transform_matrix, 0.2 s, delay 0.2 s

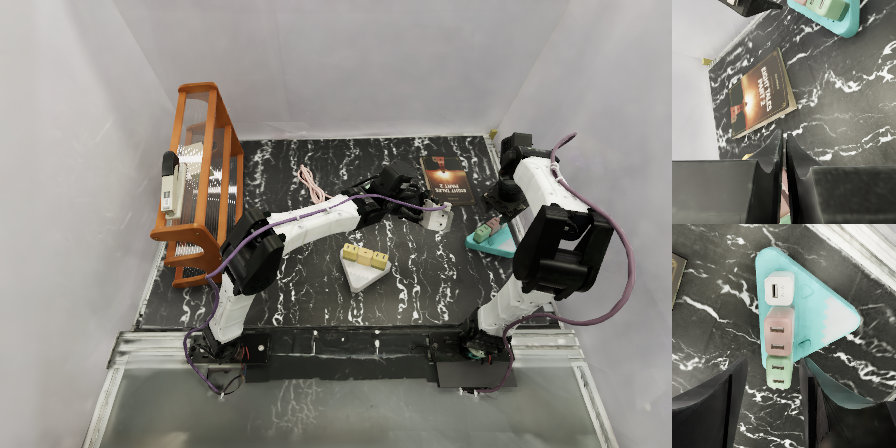R 328 -424 120, 13 -40 -91, -85 -52 10, 43. L 321 -216 185, 17 -88 -44, -72 19 -66, 0. Camera -121 9 845, 51 2 -86, 0 -100 -3
right matrix: 0.510 -0.850 0.133 0.328 -0.757 -0.517 -0.400 -0.424 0.408 0.103 -0.907 0.120; gripper: 0.043
left matrix: -0.667 -0.724 0.174 0.321 -0.436 0.189 -0.880 -0.216 0.604 -0.663 -0.442 0.185; gripper: 0.000

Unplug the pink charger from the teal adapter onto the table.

right matrix: 0.560 -0.828 0.046 0.325 -0.724 -0.515 -0.460 -0.432 0.404 0.224 -0.887 0.084
left matrix: -0.663 -0.728 0.176 0.322 -0.441 0.190 -0.877 -0.215 0.605 -0.659 -0.447 0.183
